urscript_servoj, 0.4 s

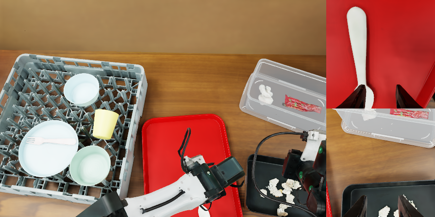R joints -11 54 45 -38 2 0, 273 -305 200, 65 -14 -75, -21 -98 0, 32. L joints -57 108 73 -46 -1 -77, 192 -70 73, 8 -14 -99, 33 -93 16, 32. Camera 65 38 891, 45 3 -89, 2 -100 -2
servoj([-0.1915, 0.9478, 0.7777, -0.6690, 0.0325, 0.0037]) # right
rq_move(170) # right
servoj([-0.9994, 1.8789, 1.2670, -0.8094, -0.0099, -1.3431]) # left
rq_move(170) # left

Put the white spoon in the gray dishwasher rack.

servoj([-0.2040, 0.9335, 0.7417, -0.6653, 0.0182, -0.0132]) # right
rq_move(169) # right
servoj([-1.0076, 1.8806, 1.2454, -0.8049, -0.0044, -1.3577]) # left
rq_move(167) # left
